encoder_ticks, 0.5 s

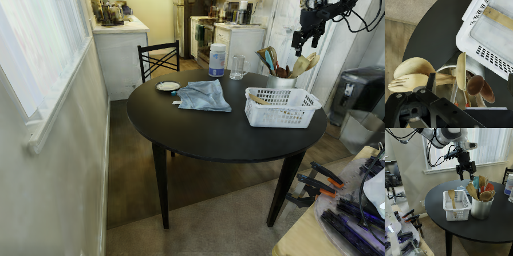R joints -9 -8 -12 -129 -21 123 1, 461 -237 291, -4 -29 -96, 15 95 -29, 88. Camera 74 645 469, 66 -50 -56, -60 -80 1
1948,1956,1914,583,1808,3448,2056,88

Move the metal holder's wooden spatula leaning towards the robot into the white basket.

1940,1961,1921,593,1796,3452,2071,88
